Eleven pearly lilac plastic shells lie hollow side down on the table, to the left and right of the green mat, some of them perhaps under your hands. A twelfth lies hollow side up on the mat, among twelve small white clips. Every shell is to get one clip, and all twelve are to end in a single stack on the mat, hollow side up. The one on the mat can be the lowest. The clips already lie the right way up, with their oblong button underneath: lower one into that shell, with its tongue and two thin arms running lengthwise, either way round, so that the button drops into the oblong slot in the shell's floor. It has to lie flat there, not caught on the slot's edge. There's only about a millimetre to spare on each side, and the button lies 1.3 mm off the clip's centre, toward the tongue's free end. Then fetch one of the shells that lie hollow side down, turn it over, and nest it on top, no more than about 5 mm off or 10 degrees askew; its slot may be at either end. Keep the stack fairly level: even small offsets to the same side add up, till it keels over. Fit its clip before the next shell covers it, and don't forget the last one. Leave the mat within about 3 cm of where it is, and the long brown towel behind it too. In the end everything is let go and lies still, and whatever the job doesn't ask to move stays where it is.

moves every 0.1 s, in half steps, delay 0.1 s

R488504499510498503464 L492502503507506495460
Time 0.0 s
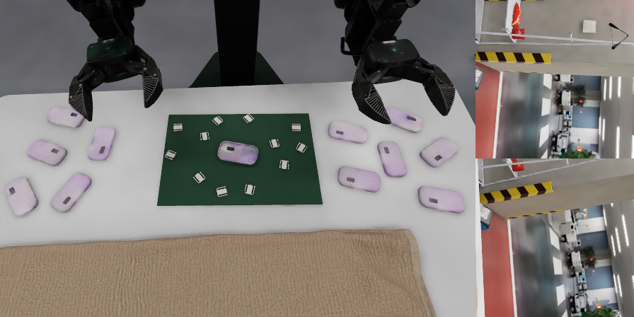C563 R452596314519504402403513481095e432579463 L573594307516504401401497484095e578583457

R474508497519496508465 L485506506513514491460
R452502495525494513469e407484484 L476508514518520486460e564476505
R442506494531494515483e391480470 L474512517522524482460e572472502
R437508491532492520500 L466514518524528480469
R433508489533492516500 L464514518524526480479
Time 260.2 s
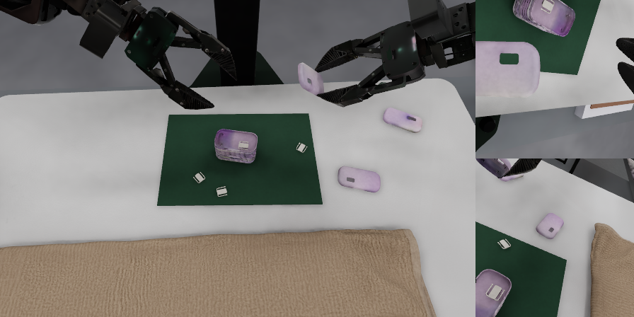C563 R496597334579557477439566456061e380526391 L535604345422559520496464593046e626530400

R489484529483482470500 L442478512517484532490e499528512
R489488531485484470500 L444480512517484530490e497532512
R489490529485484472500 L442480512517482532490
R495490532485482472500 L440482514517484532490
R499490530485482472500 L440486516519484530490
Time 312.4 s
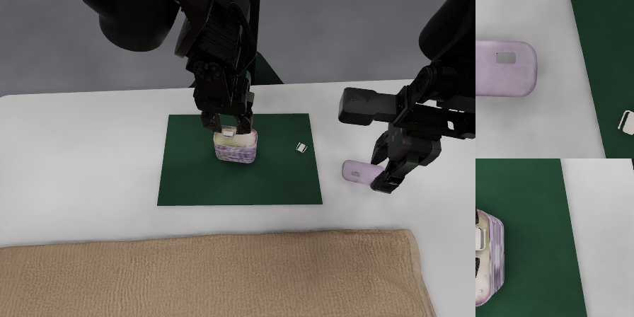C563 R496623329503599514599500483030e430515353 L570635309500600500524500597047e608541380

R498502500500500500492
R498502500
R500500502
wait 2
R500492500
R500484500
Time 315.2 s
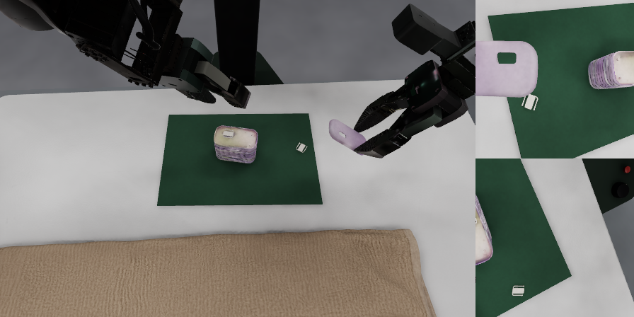C563 R497603332551583522580465451061e403517365 L552614319448586498522516596046e622536396

R490478517517518470500 L446472538498502534490
R488480517517518470500e456536540 L445474540498502534490
R488482517517518470500e460538540 L445476540500504534490
R488482519519520470500 L445478540500504534490
R490482521519520470500 L446478538498502534490
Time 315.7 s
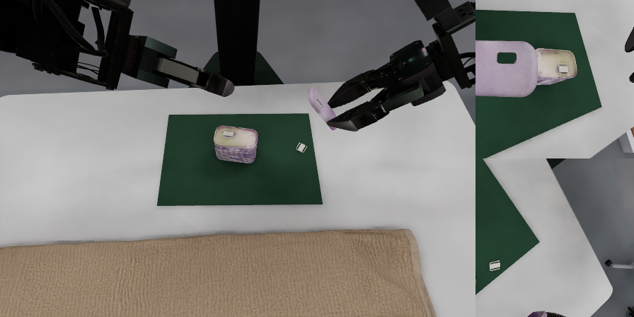C563 R495597336575562523559454433061e392524374 L538606328424565498518524595046e625537402

R490484521517520470500 L446480538500502534490
R489486523517518470500 L443480540500502534490
R491488525519518472500 L442484538500502534490
R493490525519518472500 L439486540500502534490
R501492528519518470500 L437488540500502534490e483548508
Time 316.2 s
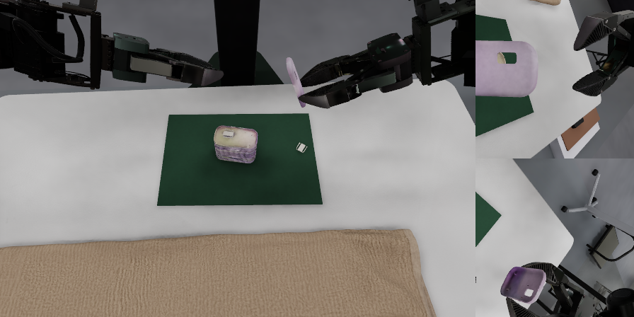C563 R494592341592536517533453418061e387530382 L524599336408539498511531594046e624542404

R507494529519518470500 L437486540500504534490e477554508
R502502520512510483500 L461492524502502520490
R507504513512510485500 L466496516502500518490
R513496505512512481500 L462488514500500522490
R515502512512510483500 L457494522500502522490
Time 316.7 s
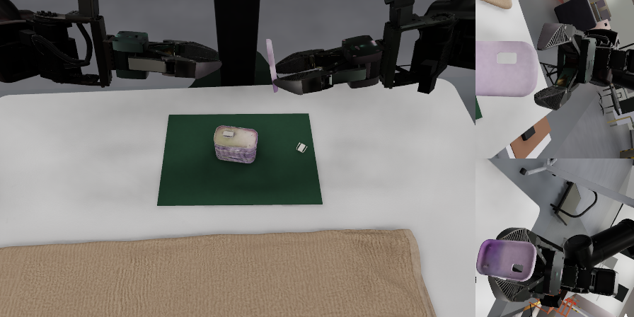C563 R496590345599515508514458410061e386535386 L513595341402518500506533594046e620551405

R509504507507506491500 L474500515501500512490
R508502505505504492500 L479502512501500510490
R508500501505506490500 L477498510501502512490
R508502501507506491500e505524509 L475500509501502512490
R508502501505504492500 L479502510501502508490
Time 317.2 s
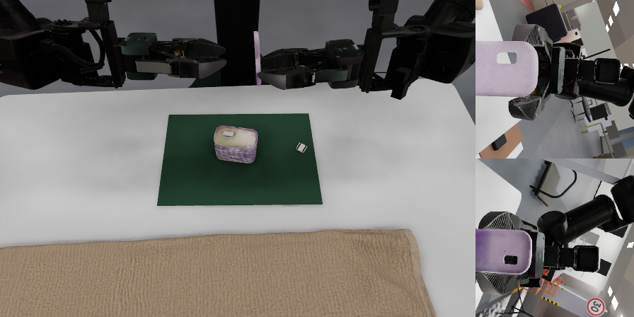C563 R499590347600506504506462408061e387540387 L507594343400508500503534594046e616557404

R508500499505504492500 L481502508501500508490
R506500499505504492500 L483500508501500508490
R506500499505504492500 L483500510501502508490
R506500501503504494500 L483500508501502508490
L489502507
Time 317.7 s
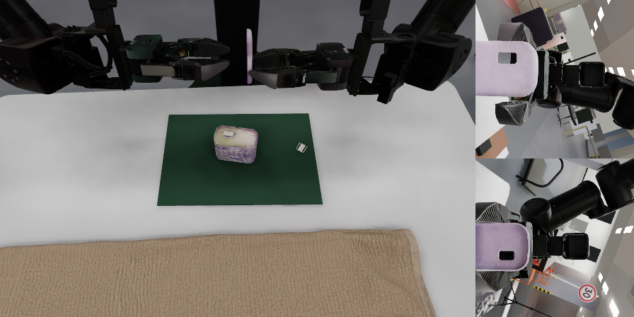C563 R500590346600500500500465406061e388543387 L504593344400501500501534594046e613560403

L495504506
L497502506
L495500506
L495500506
L495500506
L497500506
hold
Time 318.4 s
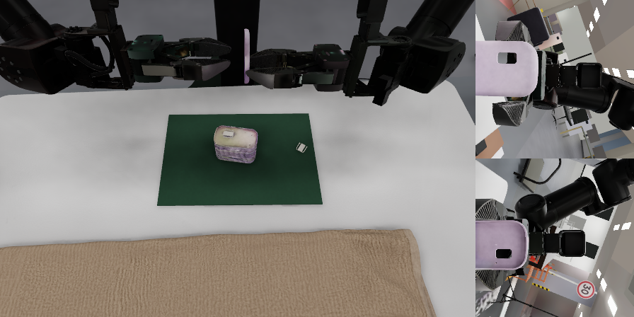C563 R501590347600500500500465406061e388544387 L503594345400501501501534594046e612561403

hold
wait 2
R510500499
R516498498
R518496498502500500500
R516496498
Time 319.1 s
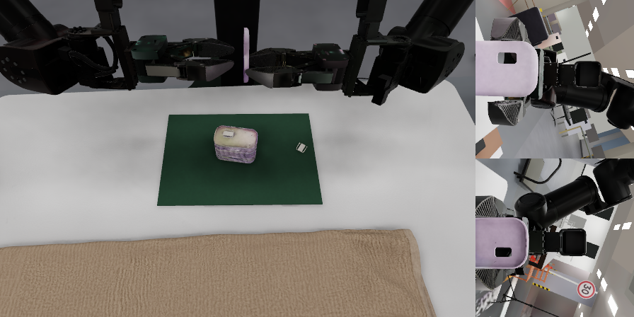C563 R503590346600500500500466406061e389544387 L503594345400500501501534594046e612561403

R516496498
R512496499
R512496499
R514498499
R510498501
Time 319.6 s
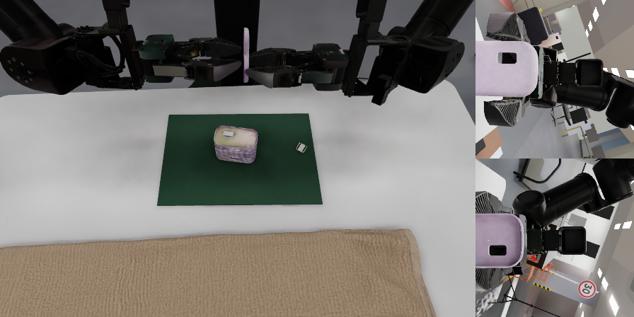C563 R506589346600500500500466406061e390544386 L503594345400500501501534594046e612561403

R504498500
hold
R500500500500502500478
R500500500500500500478
R500500502502500500482
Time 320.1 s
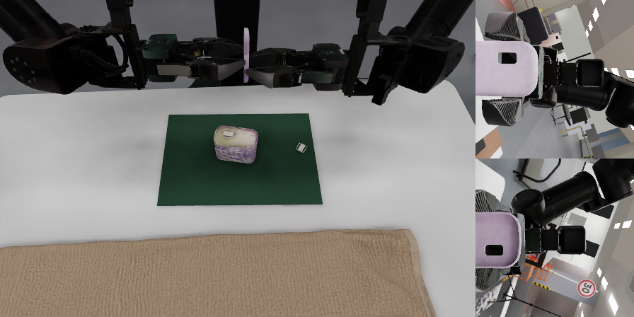C563 R507589346600500500500466406046e390545385 L503594345400500501501534594046e612561403

R500500500500500500492
R500500500500500500493
R500500500500500498493
hold
hold
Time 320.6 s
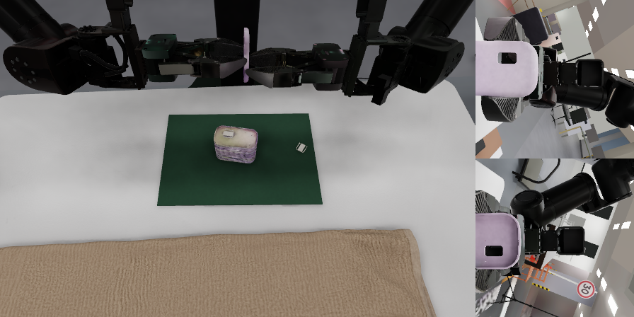C563 R507589346600499500500466406046e390545385 L503594345400500501501534594046e612561403

hold
hold
L500500498500500500514
L500500498500500500514
L500500498500500500512
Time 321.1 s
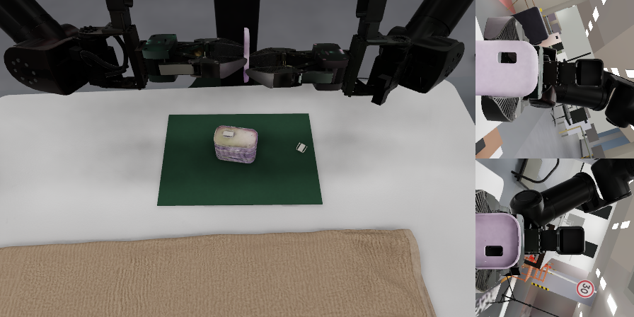C563 R507589346600499500500466406046e390545385 L503594345400500501501534594054e612561403

L500500498500500500506
hold
hold
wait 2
R494500499503504510490 L510500499499500490500
R486502499506506519490 L522502500496502481500
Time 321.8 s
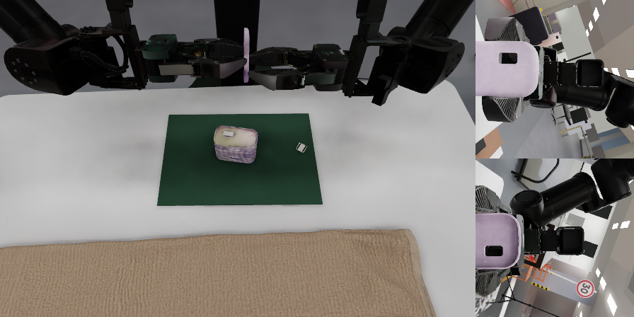C563 R506590346600502499499468405046e388542387 L503594345400503501502533594059e613559403

R478498498507506527490 L542500498495504471500
R474502495509508533490 L553504498496504465500
R473502491506508535490 L561504492492504463500
R473504491508508535490 L561506492492506463500
R475508487508508535490 L564510489494504463469
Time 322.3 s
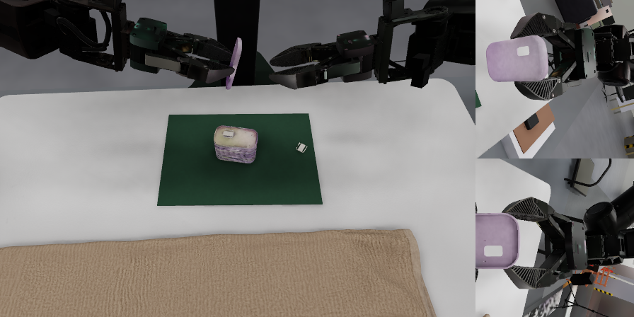C563 R499594343594532492500476403046e380530392 L516597344405532504516534593059e622547405

R480510484508508535490 L562512486494504463469
R484512482508508535490 L562516484494504463475
R486510480506508535490 L560514482494504463490
R488514481506506535490 L560518482494504463500
R490514479506506535490 L556520480492506463500
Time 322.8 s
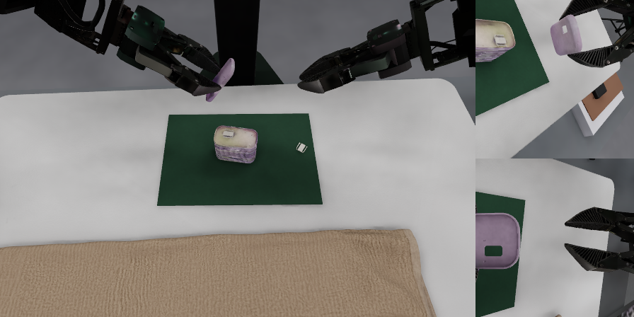C563 R493600339578562489499485401046e380523391 L532602341421562506530530590029e626537406

R492516479506506535490e525492454 L557524478494506463500
R494516479506508535490e534494447 L555524478494504463500
R498518482509508533490 L551526477494504463500
R498522482508506535490 L549528479494506463500
R495524475506508537490 L547534479494504465500
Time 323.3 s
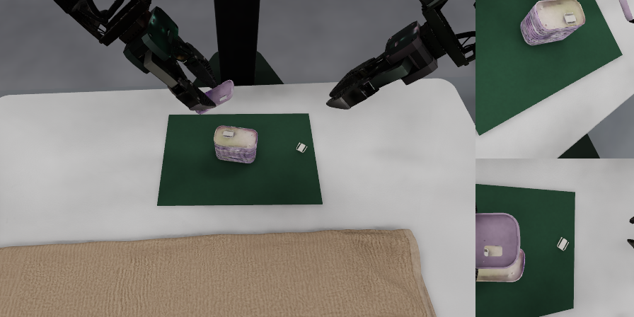C563 R490607335553584491495493400046e390520377 L547610335447585505544522587029e626535403

R497524475506508537490 L544536481496504465500
R496524477508508535490 L542540482496506463500e484520478
R496526477508508535490 L540542480496506463500e480524476
R498514484504504521490 L519524490498502480500
R501512488502504518490 L515526494498502484500
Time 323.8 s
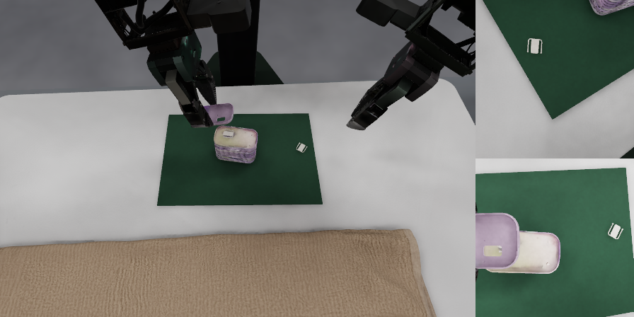C563 R489613330527596495490497401046e408518362 L557619330474596503552511585029e623538398

R493518491506506523490 L523532490496502477500
R503518492506504523490 L519534494498504478500
R499510492503504512490 L510520497499502488500
R498510496501502510490 L506518497499500490500
R494512497503504512490 L508520497499500488500
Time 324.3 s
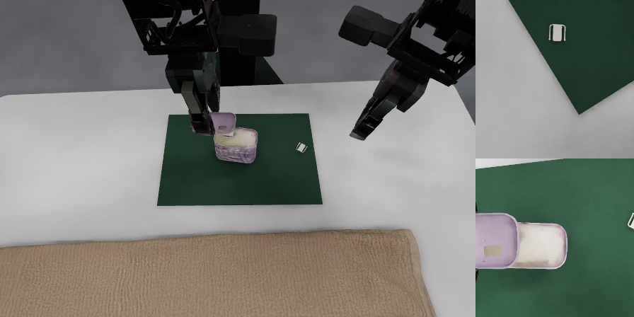C563 R488616329512599497486498401046e420518356 L562624328489599501554506584029e620541395

R500512500503502512490 L504520500499502488500
R498510498503502510490e533482489 L506518499499502490500
R496510500503502508490e533476489 L504516498499502492500
R491508493501502510490 L506516499499502492500
R492508495501502510490 L506516501501502490500
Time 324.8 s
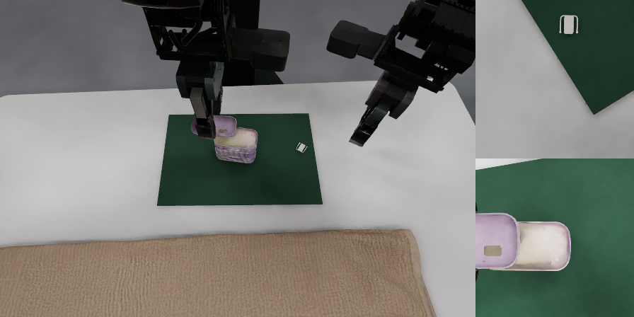C563 R488619329503600500484500401046e428516353 L563629327498600500556501583029e618543393

R496506498501502508490 L504514500501500492500
R496504498e514486498 L500508500
R496502500e506486499
R494498495
hold
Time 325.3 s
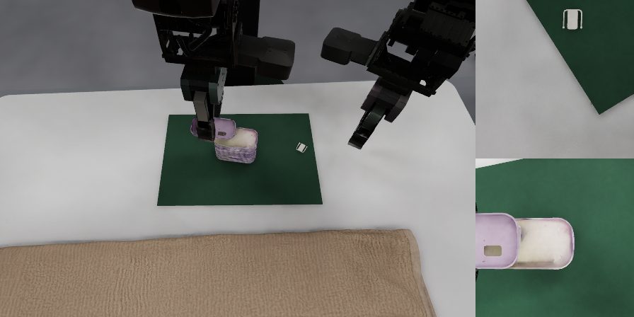C563 R488620329501600500483500401046e432514352 L563630327500600500556500583029e617543392

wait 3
R521504496
R537508492
R541508496
R533506495
R528504497
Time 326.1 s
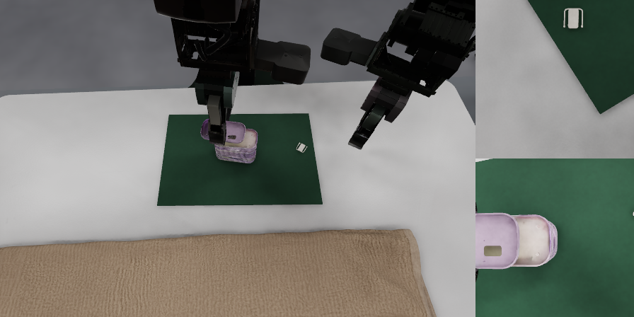C563 R495621327500600500483500401046e438515352 L564630327501600500556500583029e617543392

R523504496
R518504498e520490498
R516504498e518490498
R511502495
R504508496
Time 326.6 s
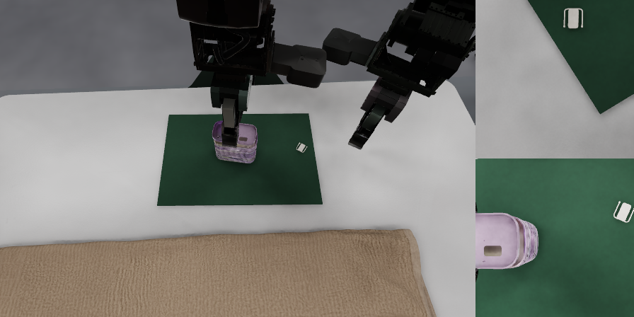C563 R499622326500600500483500401046e443515351 L564630327501600500556499583029e617543392

R502512498
R500510502
R500506502
R500502502
hold
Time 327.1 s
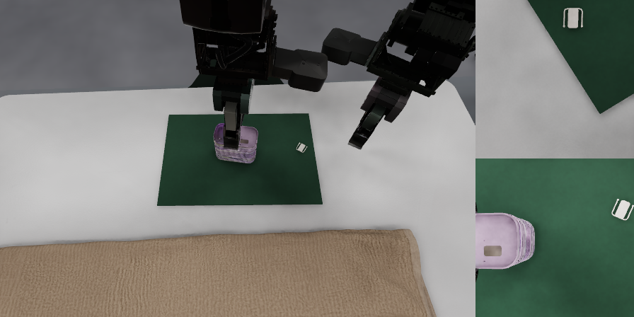C563 R499623326500600500483500401046e443516351 L564630327501600500556499583029e617543392

R500502502498500500514
R500502502498500500514
R502500504500500500512
R502498502500500500505
hold
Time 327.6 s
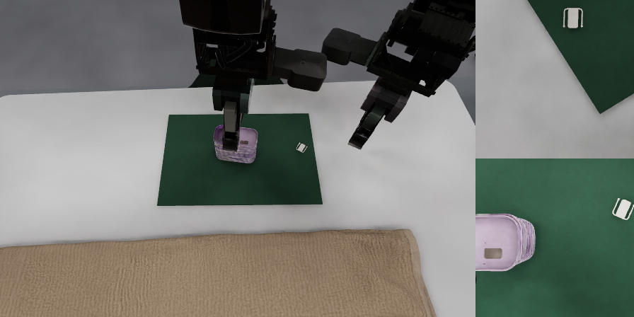C563 R499623326500600499483499401059e443516351 L564630327501600500556499583029e617543392

hold
hold
hold
R500492500
R500482500
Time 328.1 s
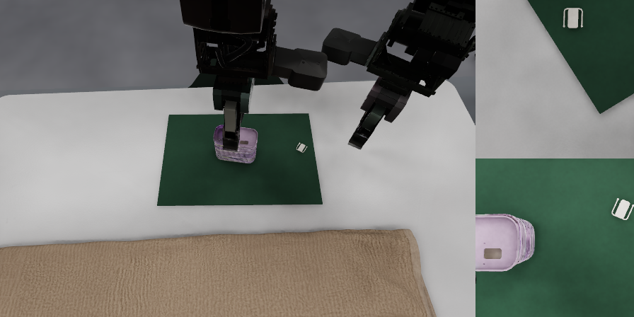C563 R499623327500600499483499401059e443515351 L564630327501600500556499583029e616544391

R490472497 L472494499
R480468496 L442488500
R482476496 L442488500
R466474498 L444496498
R444470500 L440506498
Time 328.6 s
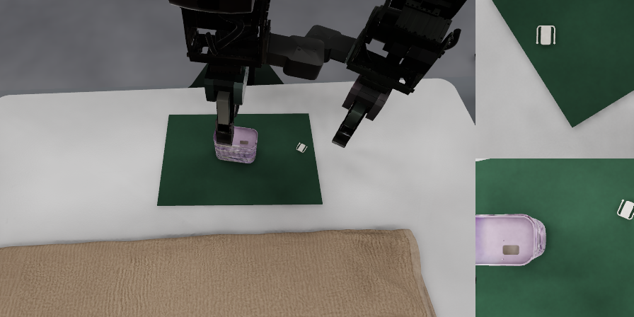C563 R496617327500600499484499401059e438511352 L554629327501600500555499583029e612547387

R446474496 L442506500
R444478496e455466511 L452514499
R434480499e446462516 L454522497
R426478496 L450526501
R428480496 L472518503
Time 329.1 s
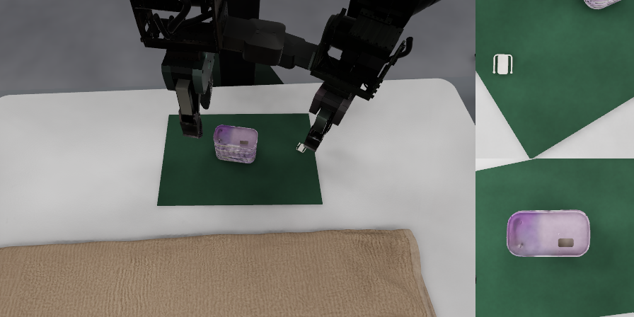C563 R480611327500600499483499401059e425504355 L539633327501600500556500583029e605551382

R430482499 L494506501
R430484499 L504500498
R430488501 L502500496
R428488498 L502500496
R432490499
